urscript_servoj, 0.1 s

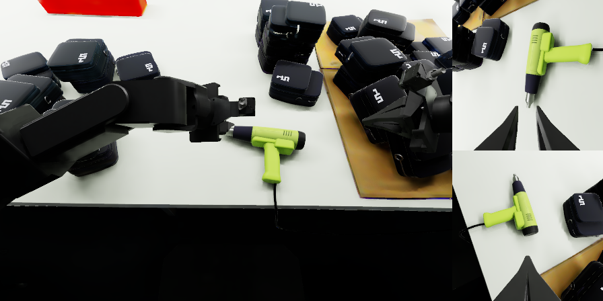R joints -9 52 2 -115 -61 43 67, 461 -252 237, 43 52 -74, 88 -42 21, 0. L joints 45 -34 -61 116 30 -25 -59, 492 20 202, 43 -55 -72, -86 -2 -50, 20. Torso joints 74. Base. Camera 218 26 546, 50 0 -87, 1 -100 0
servoj([-0.1501, 0.9119, 0.0412, -2.0137, -1.0613, 0.7544, 1.1680]) # right
rq_move(255) # right
servoj([0.7820, -0.5993, -1.0647, 2.0241, 0.5212, -0.4364, -1.0216]) # left
rq_move(204) # left
set_torso([0.074])
set_base([0.000, 0.000, 0.0000])

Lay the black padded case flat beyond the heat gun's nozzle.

rq_move(205) # left
set_base([0.010, -0.002, 0.0020])
